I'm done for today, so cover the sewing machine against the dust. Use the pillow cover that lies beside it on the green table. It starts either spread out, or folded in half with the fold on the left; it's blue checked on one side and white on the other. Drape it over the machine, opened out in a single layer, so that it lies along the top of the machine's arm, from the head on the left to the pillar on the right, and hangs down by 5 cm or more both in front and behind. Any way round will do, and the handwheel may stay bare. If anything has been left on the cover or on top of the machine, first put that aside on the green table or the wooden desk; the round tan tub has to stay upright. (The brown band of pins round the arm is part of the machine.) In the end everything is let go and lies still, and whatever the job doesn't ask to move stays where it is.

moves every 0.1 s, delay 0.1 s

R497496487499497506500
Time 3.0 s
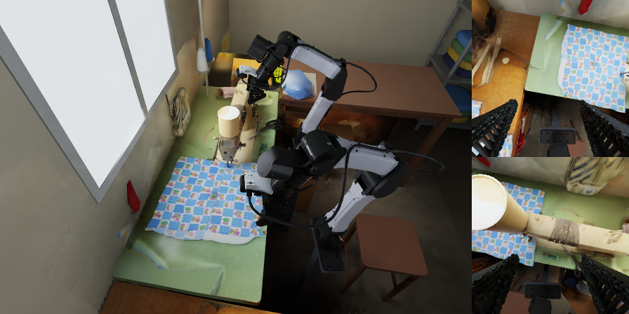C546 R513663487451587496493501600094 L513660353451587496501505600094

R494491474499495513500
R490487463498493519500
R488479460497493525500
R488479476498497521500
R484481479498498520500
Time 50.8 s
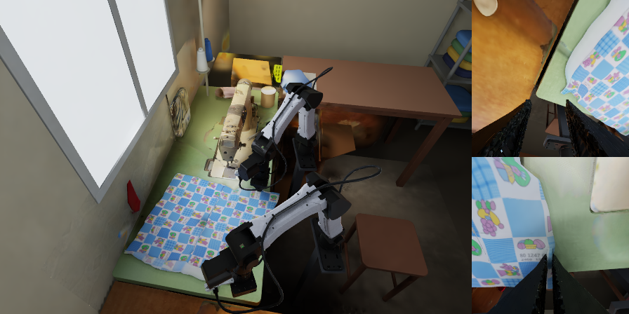C546 R527736423498600497521503598009 L502713321498600497477503597053

R502501503
R502501503
R501501502
R500500502
hold
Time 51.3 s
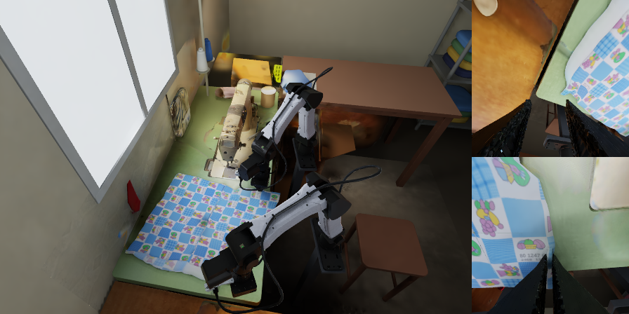C546 R528736423500600497521503598009 L502713321498600497477503597053

hold
hold
hold
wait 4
L498511504500501500493
L495522508501502499493
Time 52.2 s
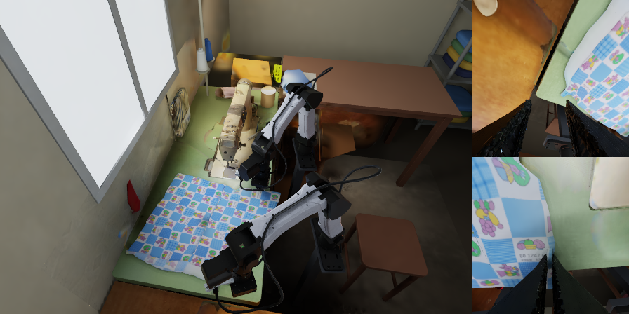C546 R528736423500600498520502598009 L502713321498600497477502597051

L492528511501503500495
L487527509
L484527509499503501500
L485521506
L486521504
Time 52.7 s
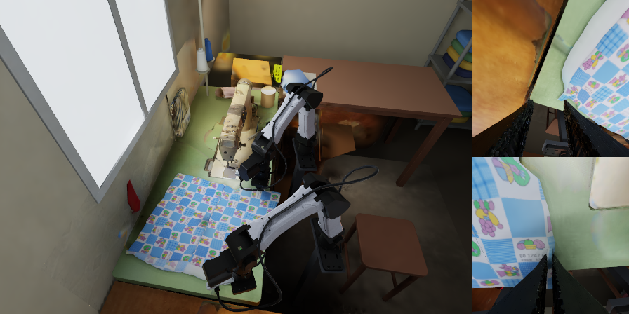C546 R528736423500600498520502598009 L502720324499600498479502598047

L490523504
L492524505
L492524506501501498500
L491522506
L491522506
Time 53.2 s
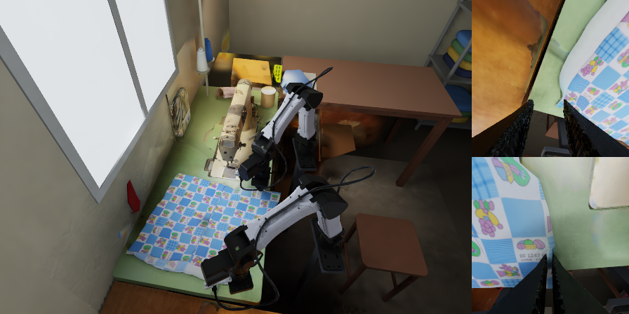C546 R528736423500600498520502598009 L500723325498600497479502598047

L492522506501502498500
L493521506
L494518505
L496516504
L496514503
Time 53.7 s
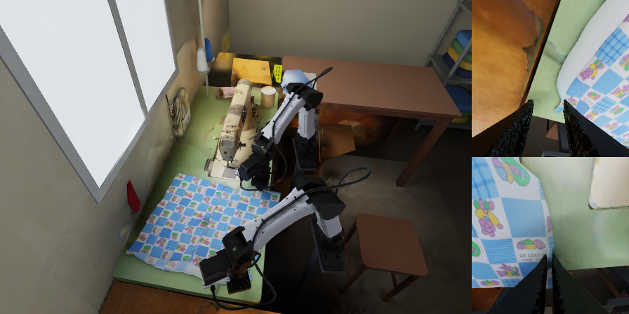C546 R528736423500600498520502598009 L499726325498600497480502598047

L496514503
L496514504
L497512503
L497507502
L499502500
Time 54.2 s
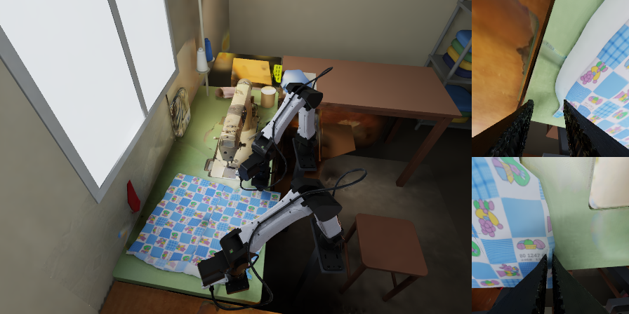C546 R528736423500600498520502598009 L499729326500600498481502598047

hold
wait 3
L500504500
L500509500
L500513500
L501516500
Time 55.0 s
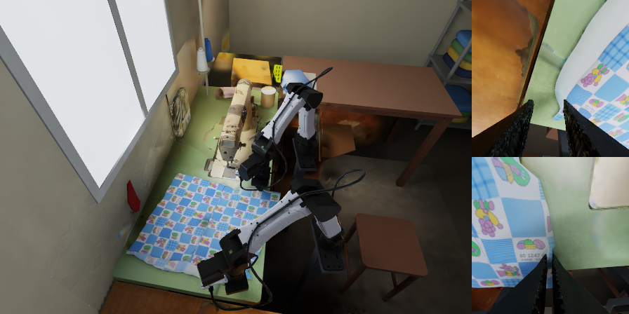C546 R528736423500600498520502598009 L498731326500600498481502598047

L500515500
L499514499
L499513499
L500512499
L500510499
